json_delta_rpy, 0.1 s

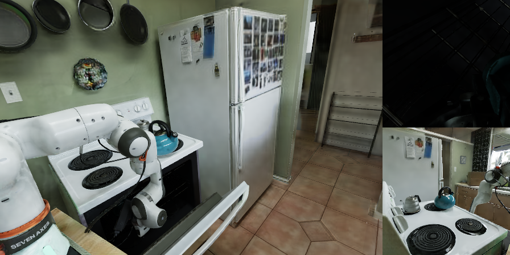R 367 221 38, -6 94 -35, 82 24 51, 9. Camera -76 -599 837, 78 51 -36, 52 -85 -8

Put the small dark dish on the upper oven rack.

{"arm": {"grip": 0.00}}
